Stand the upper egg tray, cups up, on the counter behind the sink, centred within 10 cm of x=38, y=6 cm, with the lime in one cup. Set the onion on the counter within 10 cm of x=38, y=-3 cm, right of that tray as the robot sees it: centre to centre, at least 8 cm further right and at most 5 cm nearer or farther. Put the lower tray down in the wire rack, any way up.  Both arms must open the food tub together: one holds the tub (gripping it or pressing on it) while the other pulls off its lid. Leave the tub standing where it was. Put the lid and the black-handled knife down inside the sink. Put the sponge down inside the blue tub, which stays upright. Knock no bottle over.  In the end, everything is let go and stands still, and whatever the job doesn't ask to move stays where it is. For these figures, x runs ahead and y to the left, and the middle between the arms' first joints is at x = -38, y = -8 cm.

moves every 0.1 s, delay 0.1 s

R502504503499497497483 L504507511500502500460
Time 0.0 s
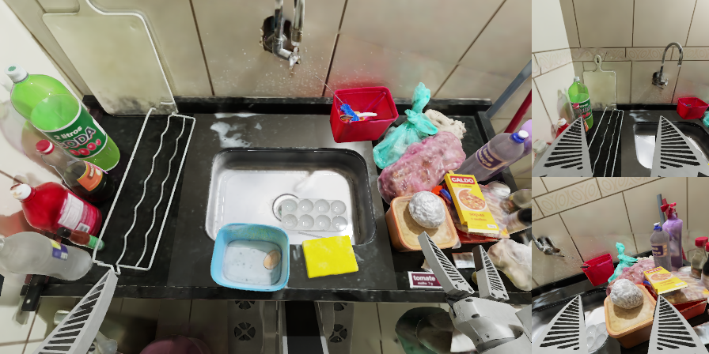C563 R591640288502535594596527488114e578609124 L440583265499535594600499501109e449596120

R503507506499493493483 L508515522499503499460
R501510509499490492493 L515524535499505499460
R501511509499490492500 L518531544499507499460
R501510510499490491500 L522532548499508499460
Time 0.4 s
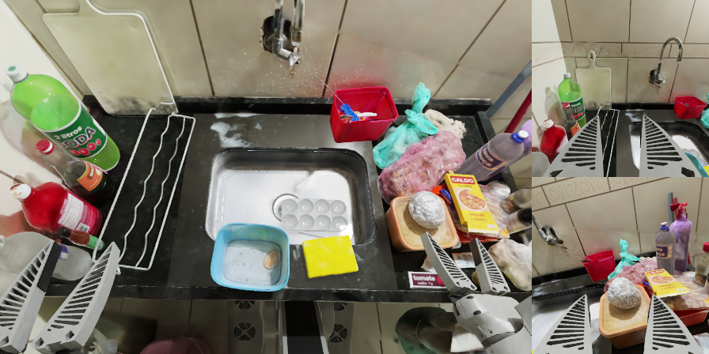C563 R593644291494536593599516500101e587613127 L446595280507536593600496494035e435595127

R501510510498490491500e537510513 L522531549499508499477
R502510510498490491500e538507513 L521531550499508499493
R501511509499489491500 L520529551499508499500e452515560
R501509507499491493500 L519528552500508499500e462515560
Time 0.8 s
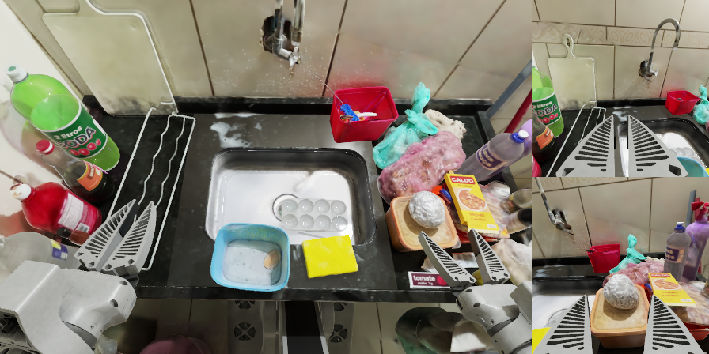C563 R593648294487540591599505512101e597616131 L454608297517539591598493484020e416596143

R503505507499494494500 L516527553500508499500
R501503504500497496500 L519530550500508498500
R500501502 L520532548500507498500
L523535542499507498500
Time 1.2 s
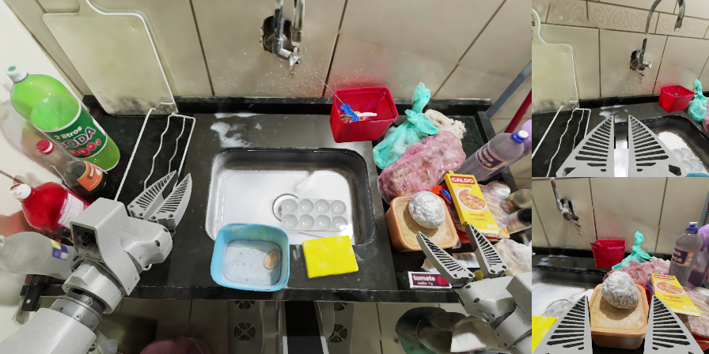C563 R594649295485541590599500517101e602617134 L464626318530540587595488472020e404600168

L524537538499508499500
L527542530490506499500
Re506497500 L527544524480503500500
Re507497500 L526540519478502502500
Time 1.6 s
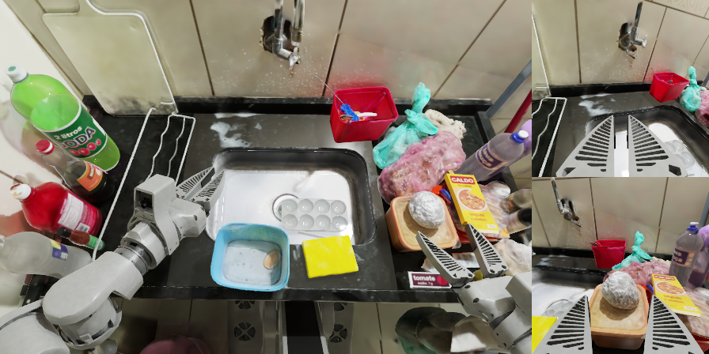C563 R594649296485541590599499517101e603616134 L479649326539557572592477469020e401598193

L524536518480501503500
L525534514481501502500
L526530514482501502500
L531530513482502500500
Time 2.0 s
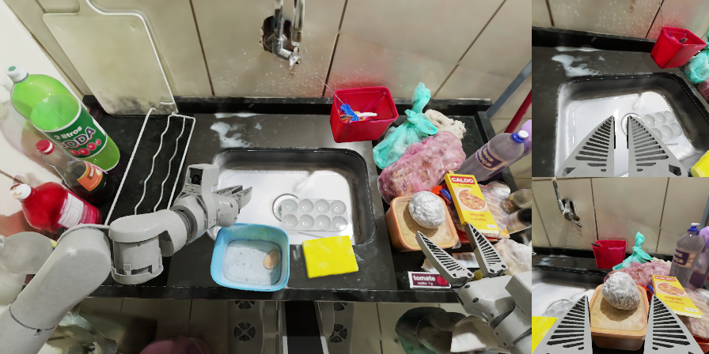C563 R594649296485541590599499517101e604616134 L491671325538579548592471475020e406598222

L536533511481502499500
L534536509482501499500
L532535508483501499500
L524532507490501499500e525496534
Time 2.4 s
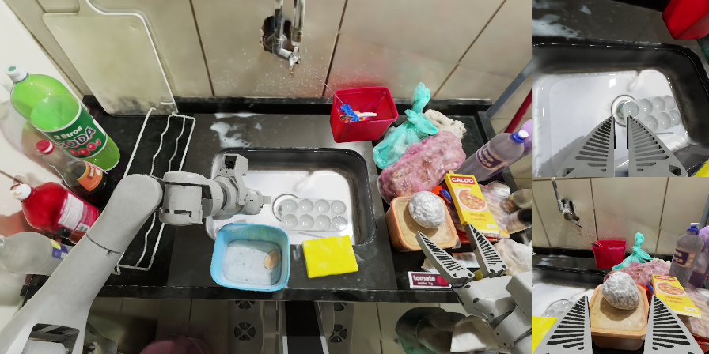C563 R594649296485541590599499517101e604616134 L503689326539589525592465482020e417602240

Re506497500 L518527509e513498517
Re506496500 L507519511
L505516505
L503508502
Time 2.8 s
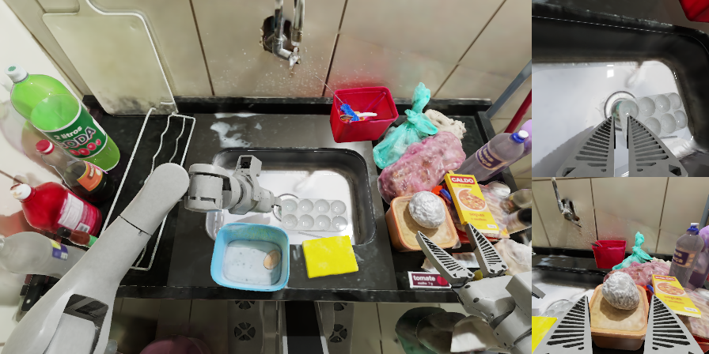C563 R594649296485541590599499517101e605615134 L507696328540588525592464482020e422603246

L501503500
hold
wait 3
R498504508 L503508502
R497507515 L506515504
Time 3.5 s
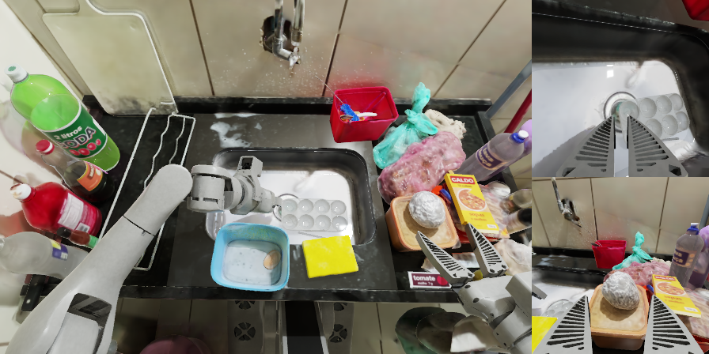C563 R594650297485541590599499517101e606618137 L507699329539589525592464482020e424604247

R495511524 L509517505
R494512530 L510517506
R494510530 L510517507
R495508527 L510516507
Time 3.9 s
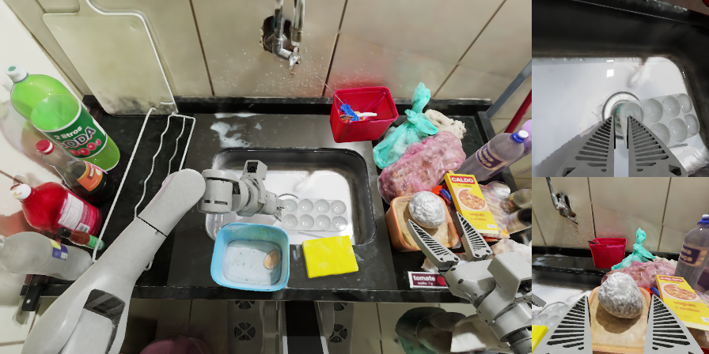C563 R592655306485541590599500517101e608623144 L510706330539589524592464482020e428606249

R496506520 L508512506
R498504515 L506509505
R499502508 L503504504
R499501503 L502499502
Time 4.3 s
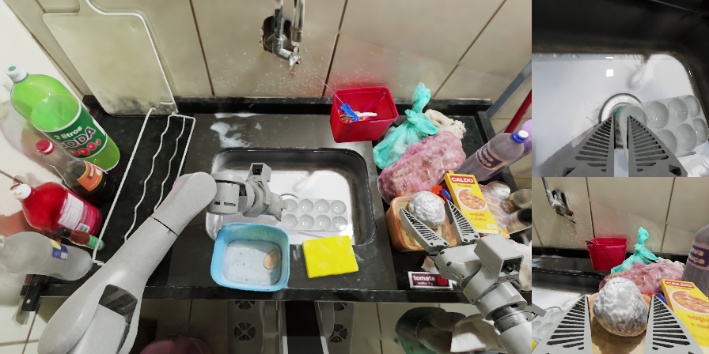C563 R591656312485540590599500517101e609628151 L513711331539589524592464482020e431607250

L500498502
R499502500 L500498502
L500498502
L500498502
L500498501
hold
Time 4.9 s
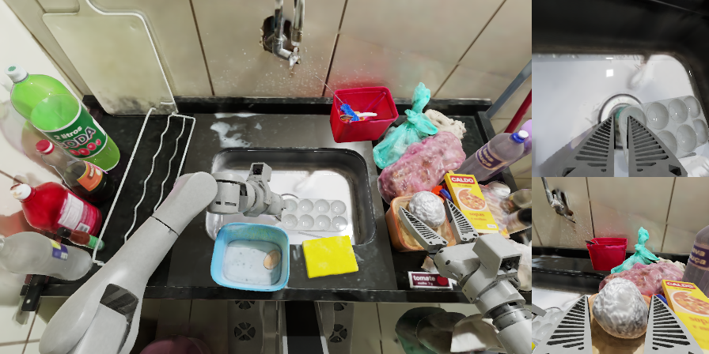C563 R591656312485541590599500517101e610628152 L513711332539589524592464482020e431607250

hold
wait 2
R500500500500500500460 L500499501500500500486
R500500500500500500460 L500500501500500500486
R500500500500500500472
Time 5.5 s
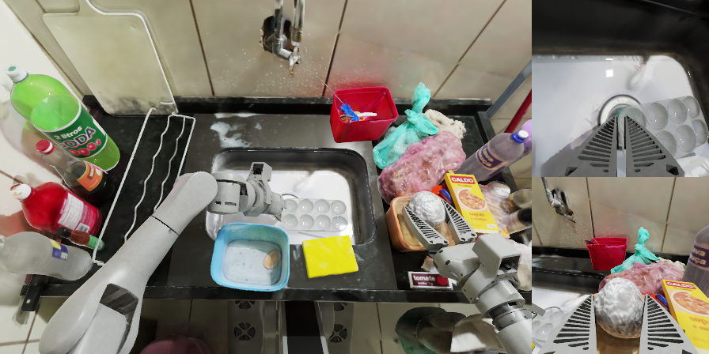C563 R591657312485541590599499517067e610628152 L513710332540588525592464482007e431607251

R500500500500500500486
R500500500500500500487 L500490499
R500500500500500500487 L500480499
R498493500 L499471501
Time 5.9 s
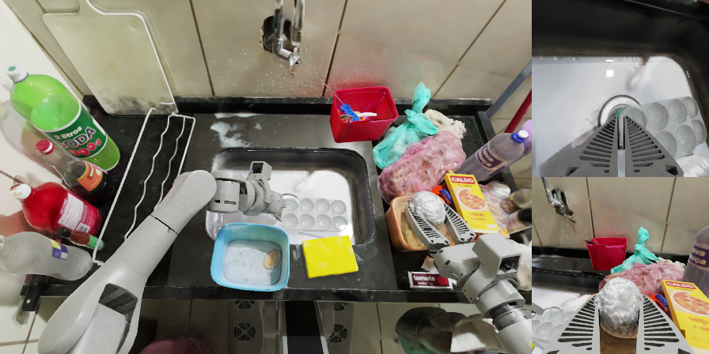C563 R591657312485541590599499517067e610629152 L513705332540589524592464482007e430606251

R496485500 L497468502
R494478500 L493467506
R493476501 L490468508
R494480501 L491474507
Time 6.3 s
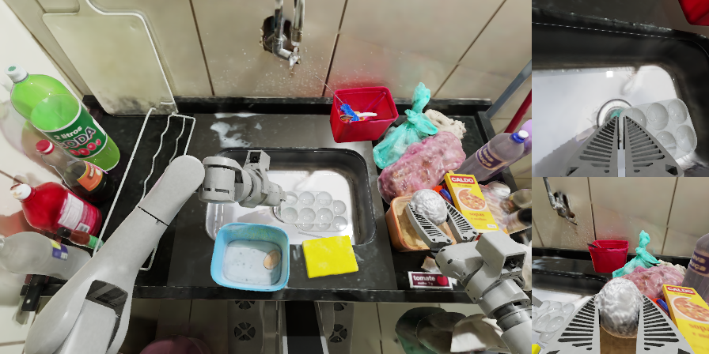C563 R589650312485541590599499517067e610629154 L510693334540589524592464482007e427602251

R496484501 L494481505
R498490501 L497490502
R499495501 L499496501e496492501
R500497501 Le496494501
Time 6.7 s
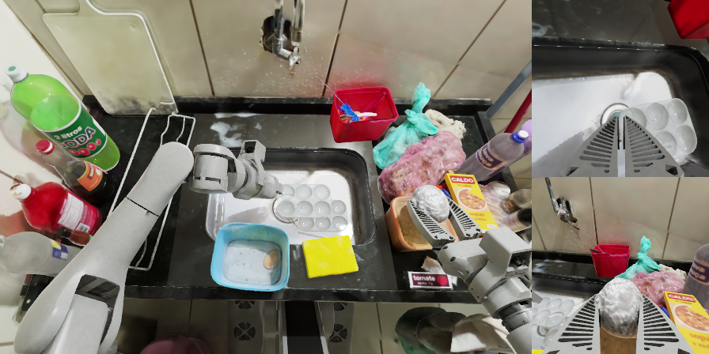C563 R588647312485541590599499517066e610630156 L509690335539589524592464482007e426599252

R500497500 L500497502
R500497500 L501498501
R500497500 L502498500
L502499499
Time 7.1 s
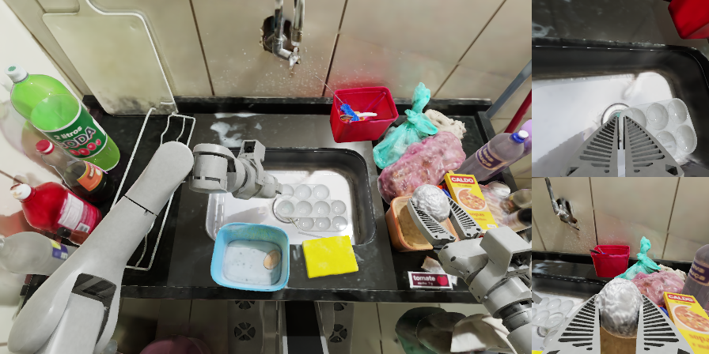C563 R588647312485541590599499517066e610630156 L509689335539589525592464482007e426599252

hold
hold
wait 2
R489500508 L499491508501500499500
R478499515499499500490 L498482515502500499500
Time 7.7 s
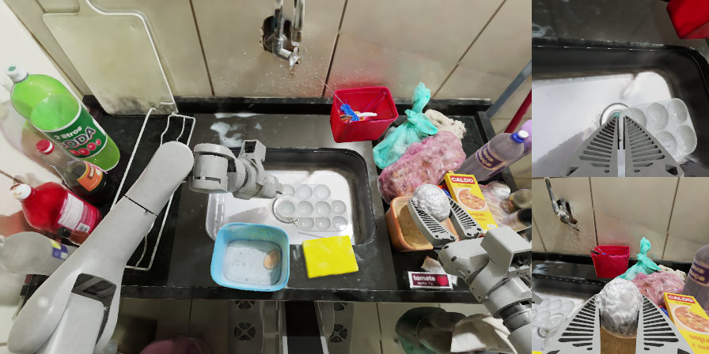C563 R585647314485541590599500517065e608633161 L509687337540588525591464481007e426596253

R461497526 L494469527504501499500
R453495535500498499490 L493459535505501499500
R449492540 L482457542506500500500e500468514
R450490543 L475459543507499500500e498466511
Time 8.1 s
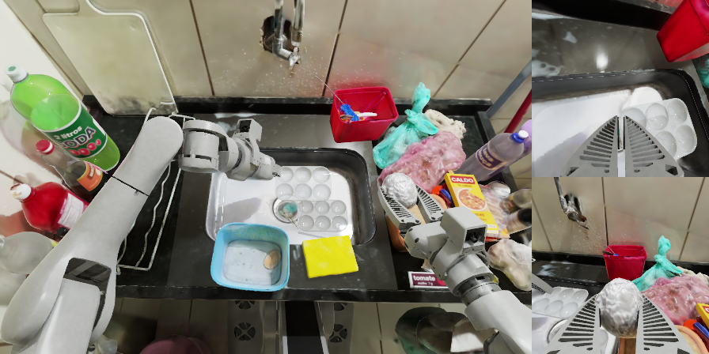C563 R568648324483543588598500519065e603640177 L507674348542586529590463478007e426590256

R450492545501499500490 L458467543507493501500
R453494548 L449476539507489503500
R456500550502499499490e478502554 L443487534506488503500
R457504551e481498549 L441492531506488503500
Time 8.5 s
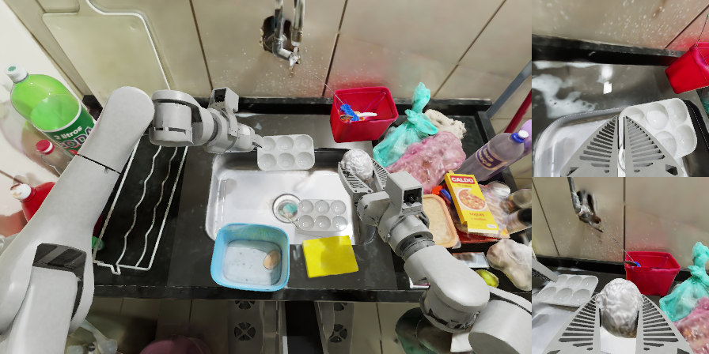C563 R546650340480544588598500522064e592644199 L489664363536583542593467485007e423583256

R464507555502500500490 L439493529506488503500
R464509556 L440495528505488503500
R465513556502499500490 L445501527505489503500
R464514555 L452504526505490502500
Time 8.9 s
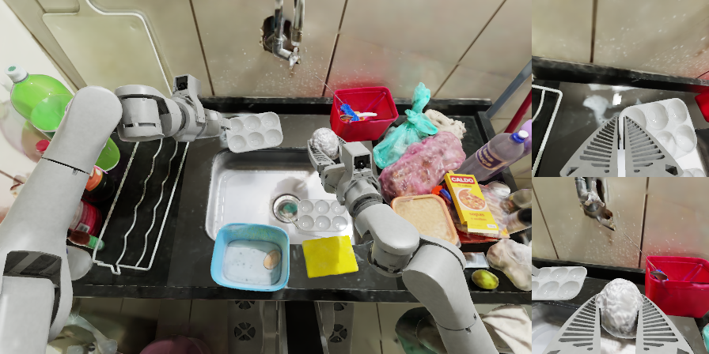C563 R531657361480543588597500522064e584642216 L466661375525581554596472498007e419581254

R467514555502499500490 L470516521502494501500
R466512553 L483528517
R474516542502499500490 L496525512
R479520532 L499518509
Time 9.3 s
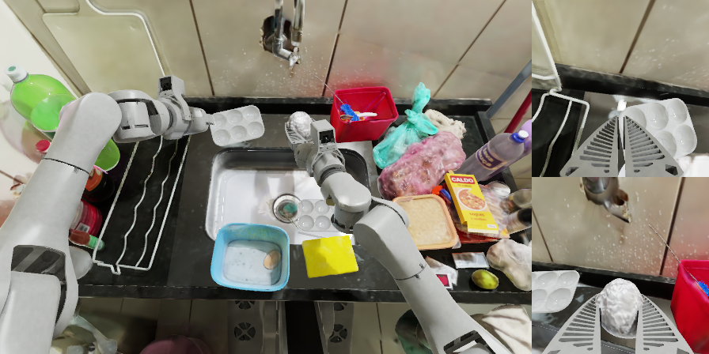C563 R519665380479542588597500524063e575637229 L458670382522580556596472502007e421581256

R489521519 L500517504
R493518511 L499516501e504510500
R496516506 L499511500e501509499
R497514503 L502509496
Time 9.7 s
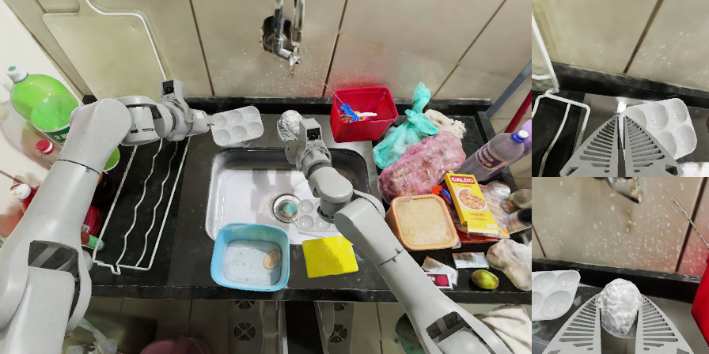C563 R516675385479542588597500523063e570634233 L458674384521579557596472502007e424583257

R498506501 L500505497
R499504499 L499503498
R499504499 L499503498
R499504499 L499503498
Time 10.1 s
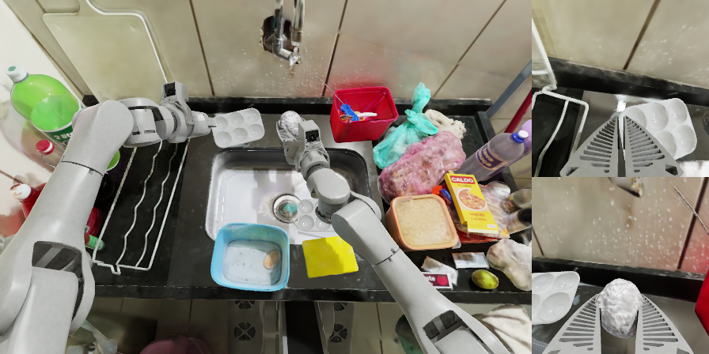C563 R516675386479540589597500523063e570634233 L458675384522580557596472502007e424584257

R499504499 L499502499
R499504498
R499504498
R499504499
R499503499
